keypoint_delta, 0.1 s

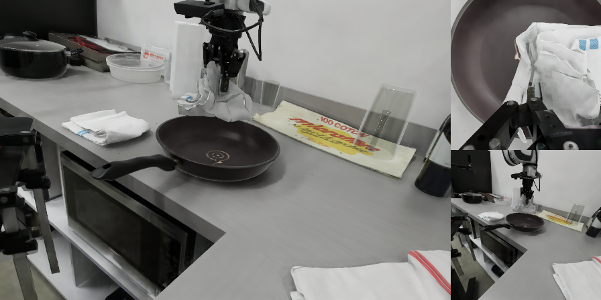R 5 163 680, -2 100 -2, -59 0 81, 42. Camera 343, 6 43 90, 99 -14 0

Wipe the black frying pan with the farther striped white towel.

R514496470480500537527499472
